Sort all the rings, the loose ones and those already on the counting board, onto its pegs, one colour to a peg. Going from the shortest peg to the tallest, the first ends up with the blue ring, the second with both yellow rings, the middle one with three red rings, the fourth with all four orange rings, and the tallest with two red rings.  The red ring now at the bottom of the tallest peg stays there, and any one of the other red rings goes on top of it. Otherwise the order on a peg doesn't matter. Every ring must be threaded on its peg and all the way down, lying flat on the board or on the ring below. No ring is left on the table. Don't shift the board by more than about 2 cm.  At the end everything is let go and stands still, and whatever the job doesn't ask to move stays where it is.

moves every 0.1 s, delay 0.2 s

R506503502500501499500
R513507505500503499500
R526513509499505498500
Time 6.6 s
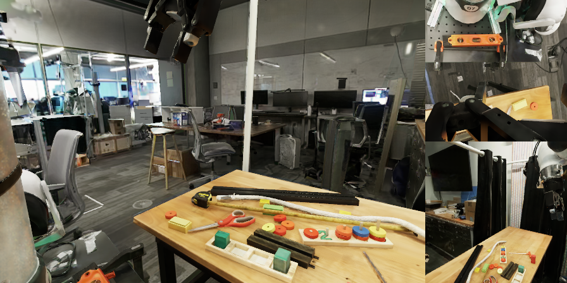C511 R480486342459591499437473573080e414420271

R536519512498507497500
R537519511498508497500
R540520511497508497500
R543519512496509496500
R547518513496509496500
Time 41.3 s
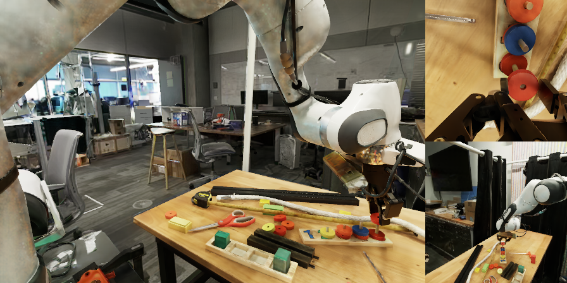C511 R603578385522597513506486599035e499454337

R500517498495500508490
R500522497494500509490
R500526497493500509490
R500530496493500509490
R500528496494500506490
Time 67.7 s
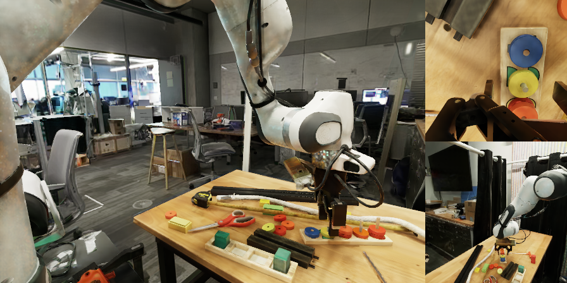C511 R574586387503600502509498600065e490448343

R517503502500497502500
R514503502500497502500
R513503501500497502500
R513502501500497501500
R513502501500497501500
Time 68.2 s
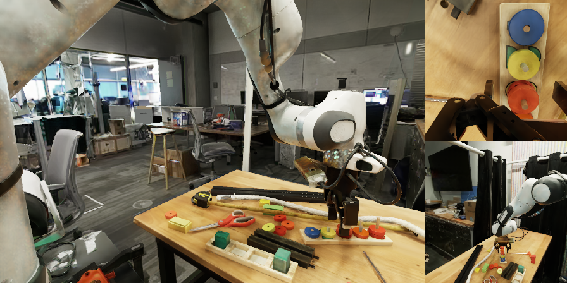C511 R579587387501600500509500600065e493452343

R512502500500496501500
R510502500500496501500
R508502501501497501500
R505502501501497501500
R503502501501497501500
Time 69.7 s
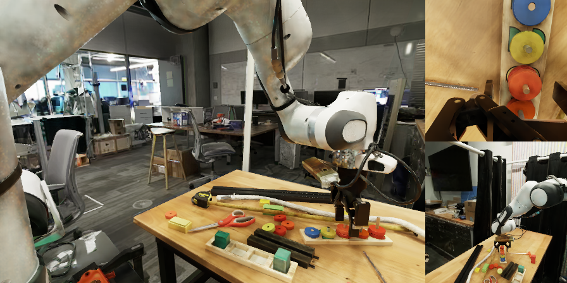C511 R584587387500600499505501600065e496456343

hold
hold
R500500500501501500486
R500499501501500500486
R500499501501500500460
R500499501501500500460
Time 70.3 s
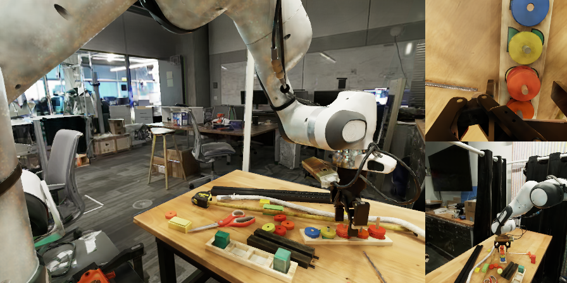C511 R584587387500600499505501600052e496456343

R500499501501500500460
R499499501501500500460
R500499501500500500464
R499500500500500500464
R500500500500500500464
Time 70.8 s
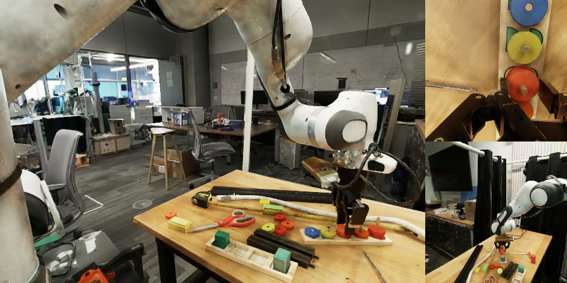C511 R584587387499600500505500600035e496456342

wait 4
R496496497
R493493494
R492487493
R491481493
R491476493
R491474492
R490474492
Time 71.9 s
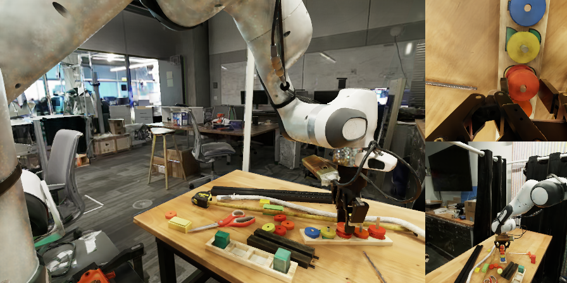C511 R584584388500600501505499600035e495454342

R491474492
R495475491501500496490
R498475491503500492490
R506482490505500488490
R509489490506500487490
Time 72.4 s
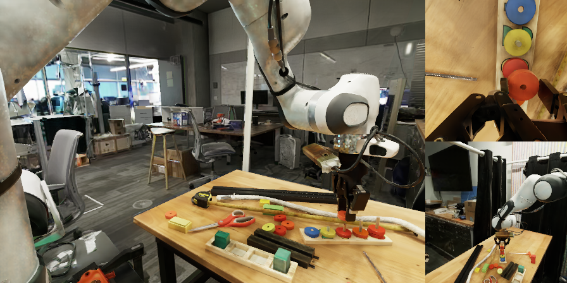C511 R585576388504600504505496600035e493449340

R510495491506500488490
R509498491505500489490
R506498493504500492490
R503500495504500494490
R501501497503500495490
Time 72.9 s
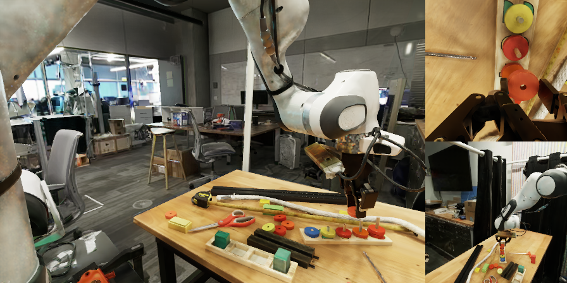C511 R590575386516598510505489599035e492446338

R501503497503500496490
R501505498502500496490
R501506498502500496490
R501505498502500497490
R500504498
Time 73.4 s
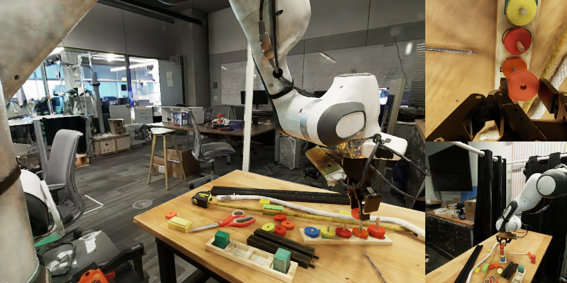C511 R592575386521597513504486599035e493446337

R500503498
R499502499
R499502499
R498502499
hold
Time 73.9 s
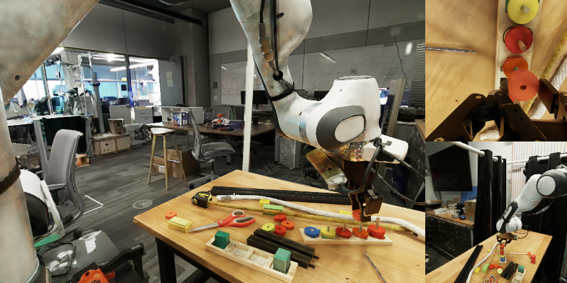C511 R592576386522597514504485599035e493447337

hold
hold
hold
hold
hold
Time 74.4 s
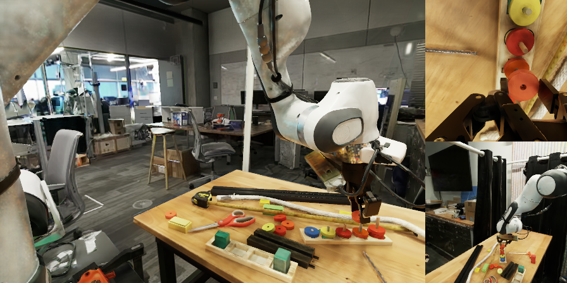C511 R592577385522596514504485599035e494447337

hold
R502500502
R505502503
R505503503
R506504504
R506505504
R507505504
R507505504
R507505504
R507504504
R507504504
R506504503
R504504502
R502503501
R500502501
R500501501
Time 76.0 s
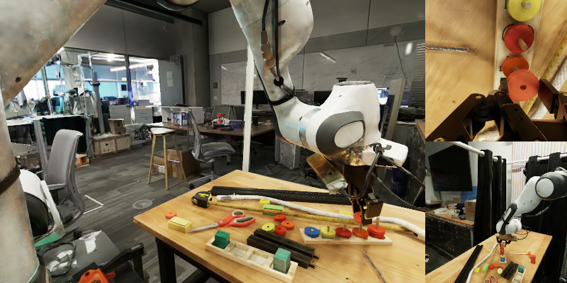C511 R594579386523596514504484599035e495449338

hold
R499501500
R498501500
R498502499
R498503499
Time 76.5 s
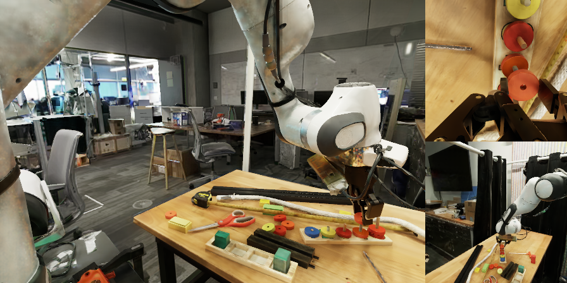C511 R595579387523596515504484599035e495449338

R498504499
R498505499
R498505499
R498506499
R498506499
R498506499
R497506499
R497506499
R497506499
R497506499
R497506499
R497506499
R497506499
R497506499
R497506499
R497506499
R497506499
R497501499
R497495499
R493489497
R490483495
R490486495
R491489495
R491491495
R492491495
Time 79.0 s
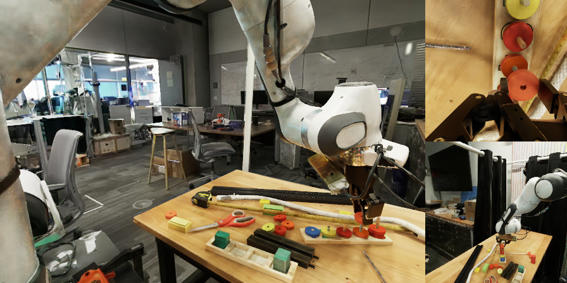C511 R594579387523596515504484599035e495449338

R492491496
R492490496
R493490496
R493490496
R493490496
R493490496
R493491496
R495493497
R496496498
R498499499
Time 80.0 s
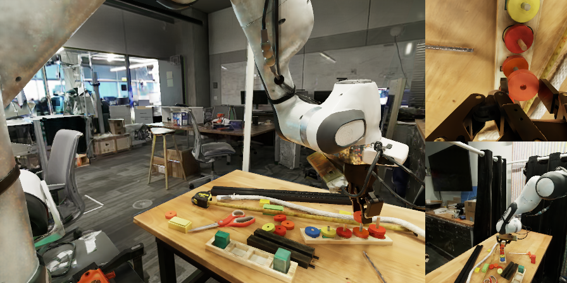C511 R593577386522596515504484599035e494448337

hold
R502502500
R503502500
R503502500
R503502501
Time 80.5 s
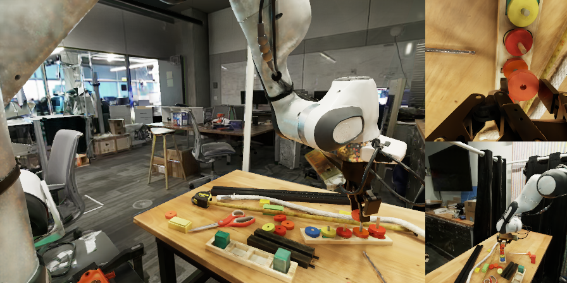C511 R592576386522596514504484599035e493446337

R503502501
R502502501
R502502501
R502502501
R504504502
R506505503
R507506504
R507505504
R506505504
R506504503
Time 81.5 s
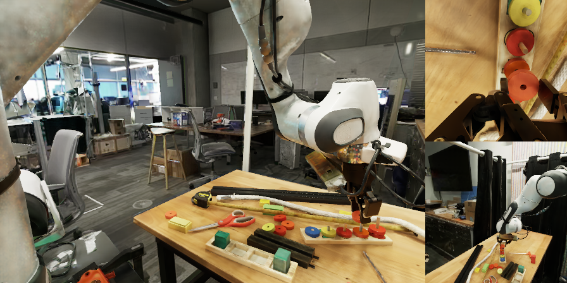C511 R592578386522597514504485599035e494447337

R505502503
R505501503
R504501502
R504501502
R503501502
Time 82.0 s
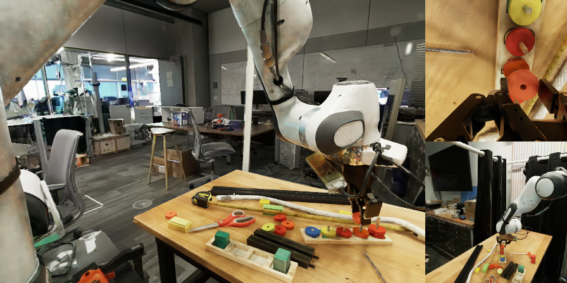C511 R593578386522597514504485599035e494448338

R503501501
R502502501
R501502500
R501502500
hold
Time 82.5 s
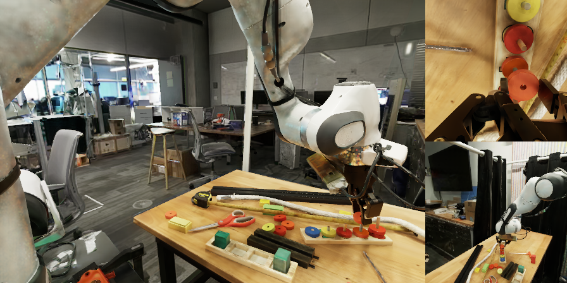C511 R594579387523596514504485599035e495449338

R501501500
R501501500
R501501500
R501502500
R501502500
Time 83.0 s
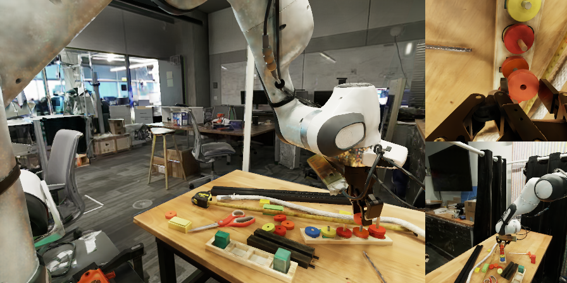C511 R594580387523596514504485599035e495450338

R501502500
R501502500
R501502500
hold
hold
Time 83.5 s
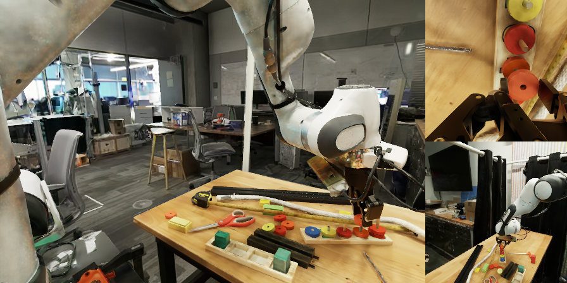C511 R594581387522596514504485599035e496451339

hold
hold
R501500500
R501501501500500501490
R500503500499500502490
R500504499498500503490
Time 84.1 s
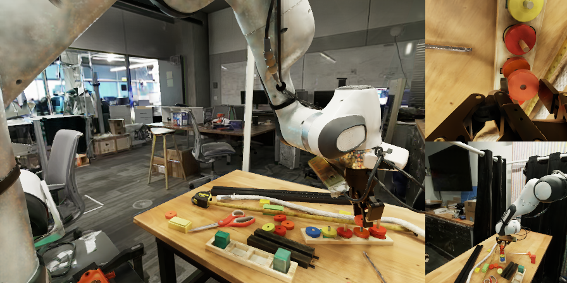C511 R595581387522596514504485599035e496451339

R499509498496500506490
R499514497495500509490
R499518497493500511490
R499523496492500512490
R499521496493500508490
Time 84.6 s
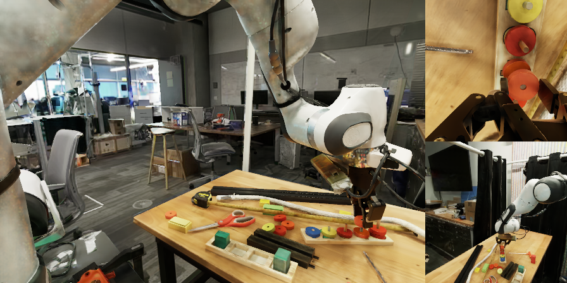C511 R594582387514598511504488599035e497453339

R501518496494501504490
R503512497496501501490
R503505498497501500490
R502501498497501499518
R502501497497501499518
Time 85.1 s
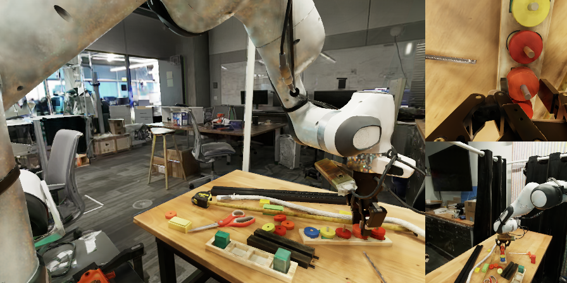C511 R594587386506600507505492600035e499458340

R501501497498500499518
R500501498498500500512
hold
hold
hold
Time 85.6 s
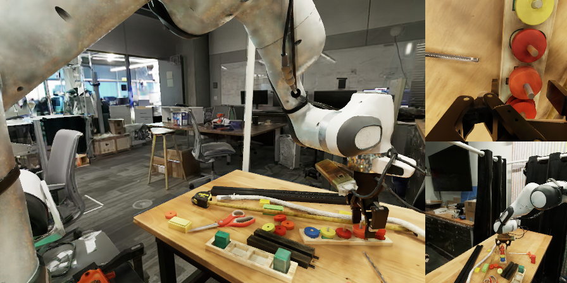C511 R594587385507600505505495600053e499459340

hold
hold
hold
hold
hold
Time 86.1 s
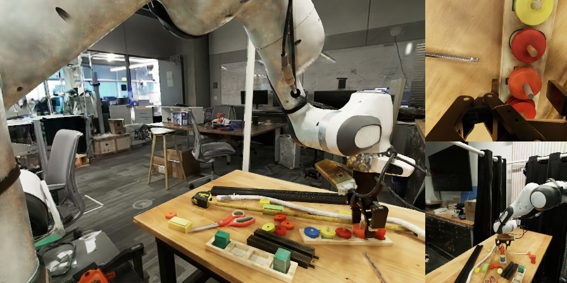C511 R594587386507600504505495600053e499458341

R500491500
R500483500
R499466500
R498451500
R483449502500495499500
R468452503499490498500
R451468503497486497500
R441482502497482496500
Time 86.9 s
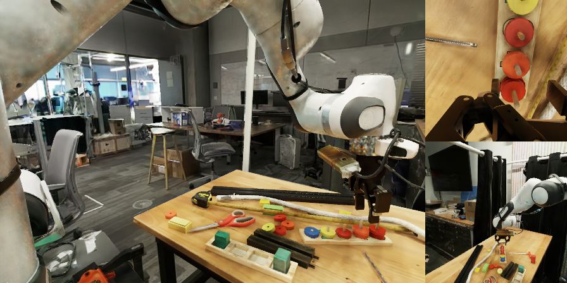C511 R595574388509600504503495600053e495452340

R441491501497481495500
R441494499497480495500
R442494498497480494500
R445492498498480494500
R444491498499480494500
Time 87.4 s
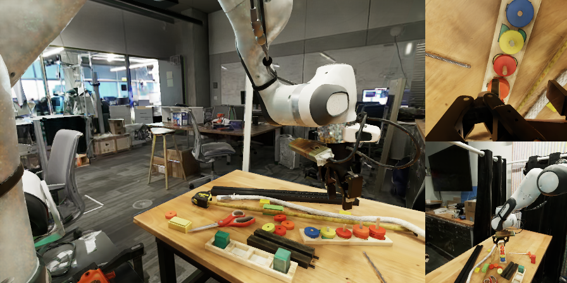C511 R577572391512599500482502598053e486442340

R444490499499479495500
R445490498498480495500
R445489499498480494500
R445489500499479494500
R446490501499480495500
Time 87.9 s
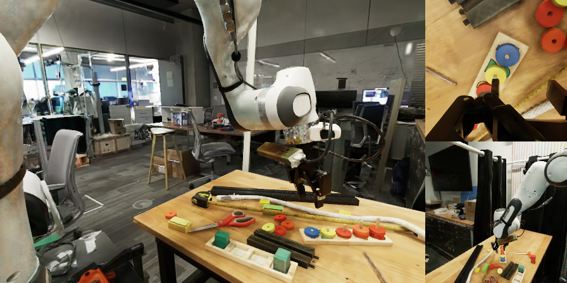C511 R560571394518598498461509592053e476434340

R445490501499481495500
R446490501499481495500
R448490502500483495500
R459491500501487497500
R465495500501489497500
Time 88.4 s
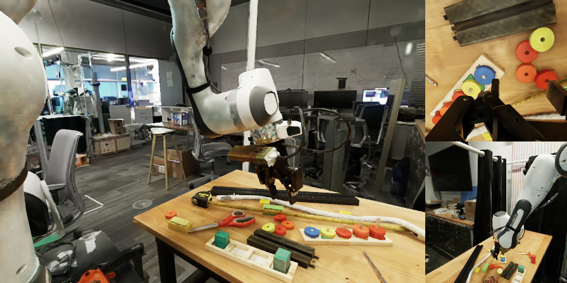C511 R543570396525597498441517579053e467429340

R471498500502490498500
R473501501502490498500
R475501502502491498500
R482502502502494499500
R488503502503496499500
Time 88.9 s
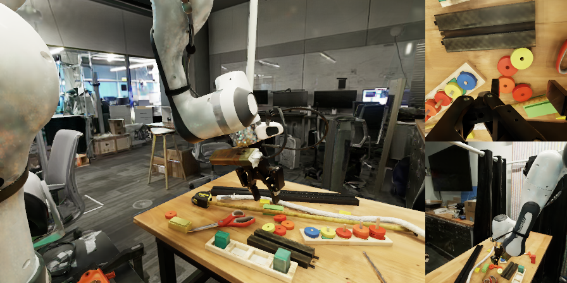C511 R534572397528596499433520571053e462428340

R494505501503497500500
R497507501503498500500
R498509501503498500500
R499510502503498500500
R499507502503498500500
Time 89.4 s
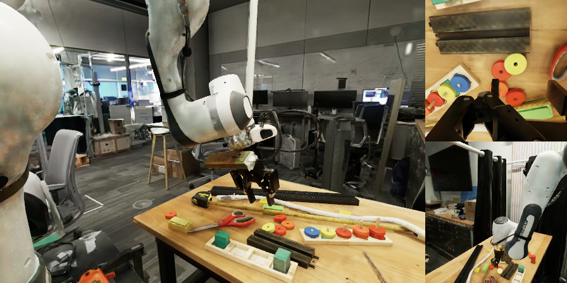C511 R532574397529596500431521569053e461428342

R500504503503499500500
R500501503503499500500
R500499504503499500500
R500499504503499500500
R500499504503499500500
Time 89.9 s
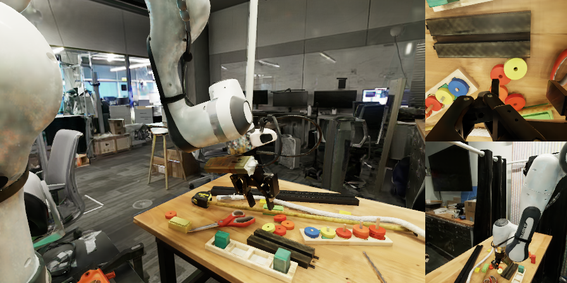C511 R532576397529596500431521569053e462429343

R499499503
R498500502
R497501501
R497501500
R497501499
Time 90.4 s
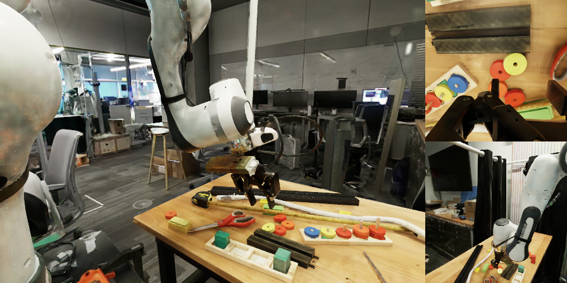C511 R532575398529596502431520570053e462429343

R498500498
R498500498
hold
hold
hold
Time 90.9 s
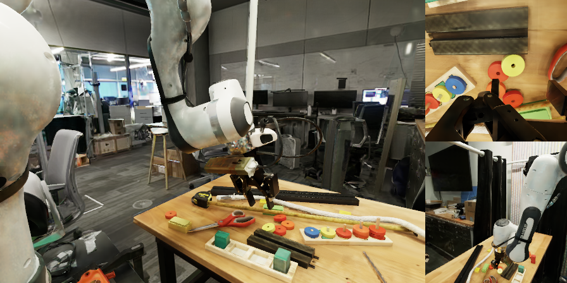C511 R532576398529596502431519569053e462429343

hold
hold
R504505501499503502508
R507511501498506503508
R511520501497508504505
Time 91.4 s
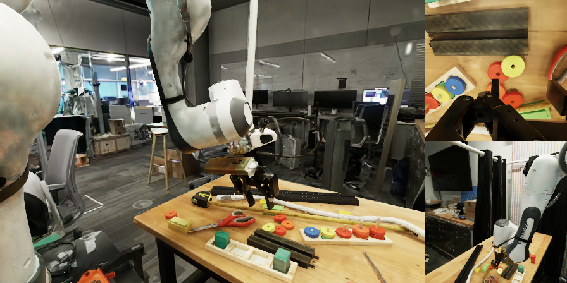C511 R532576398529596502430519569056e463430343

R514526502495508504500
R514526504495506503500
R512526505496504502500
R510524505497503501500
R508520504497502501500
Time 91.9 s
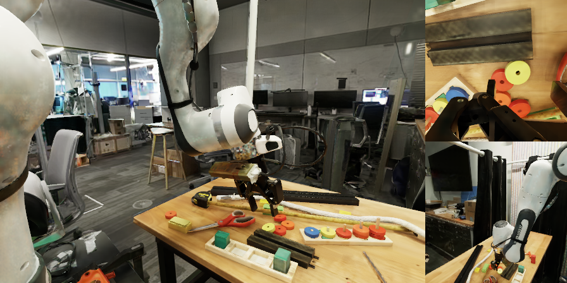C511 R534582397525597499435518574061e466433345

R507517504
R507515504
R506514504
R506514504
R506514505
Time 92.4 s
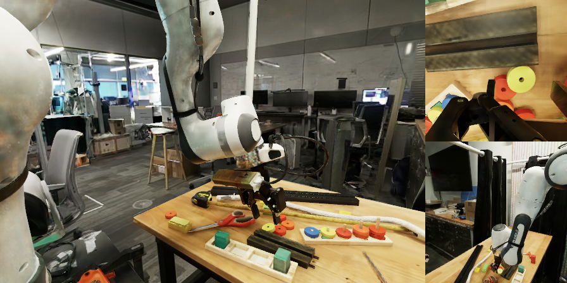C511 R536587397524597497435519574061e469437349

R506514505
R506512506
R506509506
R505507506500501500494
R504506505500501500494
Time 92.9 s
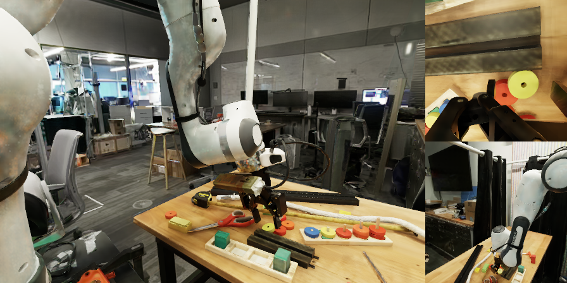C511 R536589397524597496436519574061e470439350

R504505505
R504505505
R503505504
R502504503
R501503501
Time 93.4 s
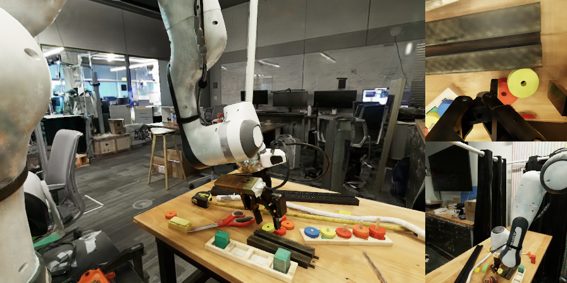C511 R537590398524597496436519575055e470440351

hold
hold
R500498499
R499498499500500500494
R499498499500500500494
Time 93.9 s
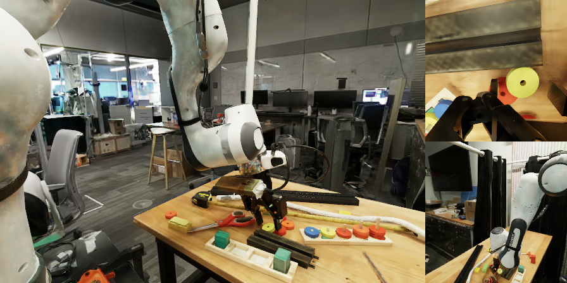C511 R538591398524597496436519575055e471441352

R499498499
R499498499
R499498499
R499498499
R499498499
R499498499
R499498499
R499498499
R499498499500500500460
R499499498500500500460
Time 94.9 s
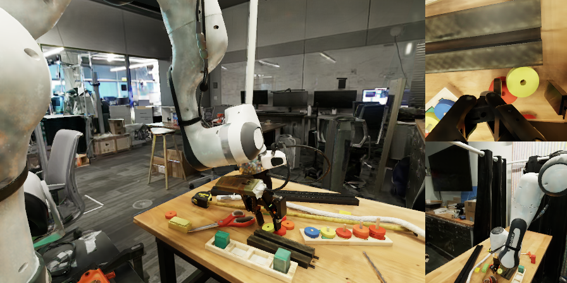C511 R538591398524597496436519575049e471441352

R499499498500500500460
R499500498500500500462
R499500498500500500464
R499500498500500500464
R500500499500500500464
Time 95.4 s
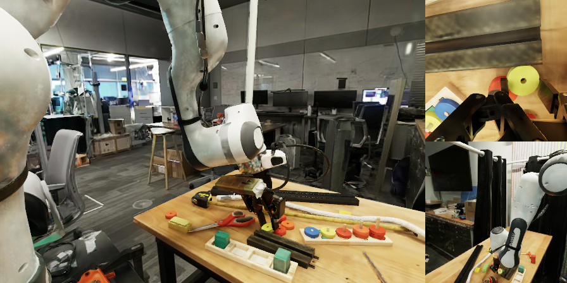C511 R537591398524597496436519575035e470441351

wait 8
R499494500
R498488500
R498475499501501500490
R497464498501502500490
R505455495505508502490
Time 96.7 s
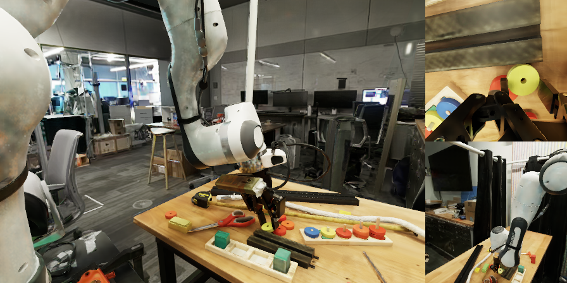C511 R538589398524597497436518575035e470438349

R512450492509513503490
R524461487511516504490
R533475484511515505490
R536488484510514505490
R538497486510513505490
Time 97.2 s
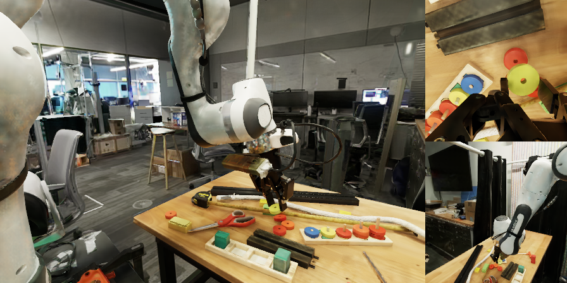C511 R545573396523597505448508585035e471431340

R541501491510513504490
R545502495511512503490
R535504501508509502490
R536508502508509501490
R535510504508509502490
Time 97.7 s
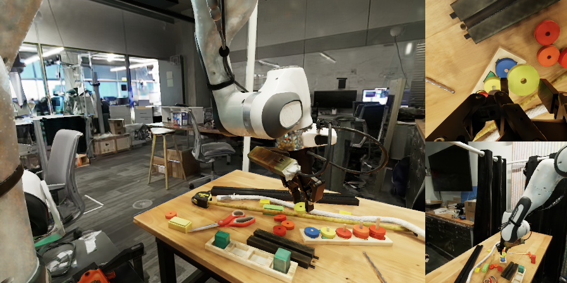C511 R559570388520597512462496592035e479431332

R535511504509509502490
R530511505507507501490
R525516505505505501490
R519520508504504501490
R515522510504503500490
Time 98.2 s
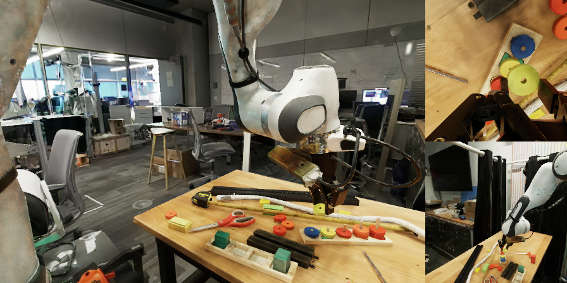C511 R569571385520597517471489595035e485433328

R513521510503503500490
R511520509503502500490
R509519509
R508518509
R507518509
